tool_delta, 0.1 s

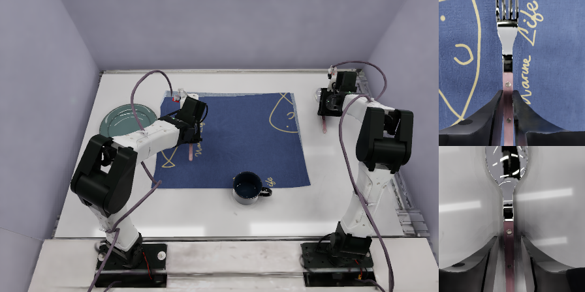R 414 840 644, 5 78 63, 100 0 -8, 30. L -103 793 497, -4 79 61, 100 2 5, 11. Camera 858, 0 87 50, 100 0 0

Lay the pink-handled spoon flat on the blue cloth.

R499500500500500500470 L492481508497502503489
